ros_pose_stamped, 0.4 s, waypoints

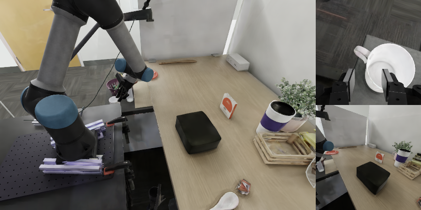R 170 428 -104, -58 -6 -81, -25 96 11, 33. Camera 253 -451 577, 16 73 -67, 98 -22 0
pose: {position: {x: 0.1698, y: 0.4285, z: -0.1039}, orientation: {x: 0.139, y: -0.942, z: -0.012, w: 0.305}}
gripper: {position: 0.0331}

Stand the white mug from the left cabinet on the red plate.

pose: {position: {x: 0.1466, y: 0.4258, z: -0.1446}, orientation: {x: 0.139, y: -0.942, z: -0.012, w: 0.306}}
